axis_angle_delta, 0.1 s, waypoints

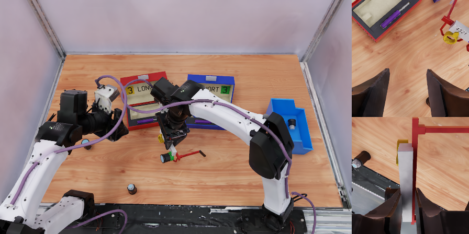R 211 36 137, -1 30 -95, 41 -87 -28, 17. L 244 198 187, 57 -53 -63, -54 -82 21, 51. Camera -184 -10 942, 53 3 -85, 3 -100 -2

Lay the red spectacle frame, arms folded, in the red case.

right position: 0.6 -0.1 4.5; rotation: 0.69 0.72 -0.05 23.6; gripper: 0.3
left position: -0.5 -7.3 2.7; rotation: -0.52 -0.37 -0.77 24.8; gripper: 4.5
